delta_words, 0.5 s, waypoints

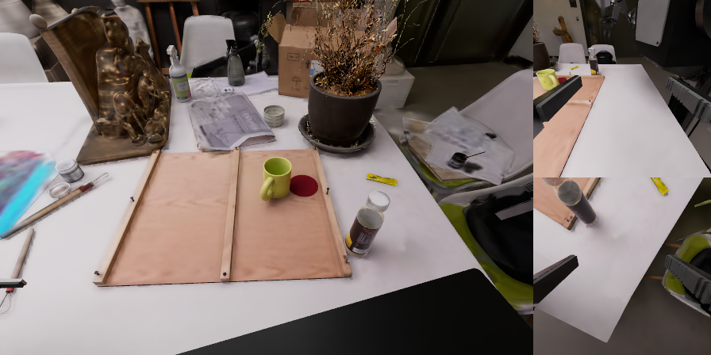R 406 313 261, -19 94 27, 82 0 57, 92. L -324 327 83, 99 13 8, 8 0 -100, 92. Base. Head -15 45. Camera 573, 0 71 70, 100 0 0

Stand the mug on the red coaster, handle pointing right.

R right 0 L right 0 B525503502 E501500
